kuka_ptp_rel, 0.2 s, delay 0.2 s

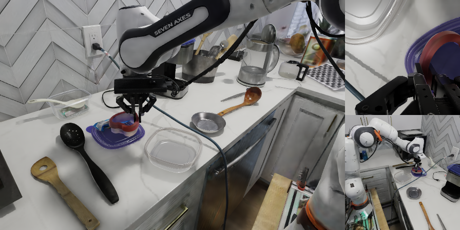R joints 6 10 1 -112 -1 123 51, 592 69 69, -1 -1 -100, 69 72 -2, 12. Camera 152 509 476, 47 -70 -53, -80 -59 6

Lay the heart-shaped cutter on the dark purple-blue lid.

PTP_REL {A1 0.02, A2 0.27, A3 0.02, A4 -0.16, A5 -0.02, A6 0.43, A7 0.05}
GRIP(0.2)
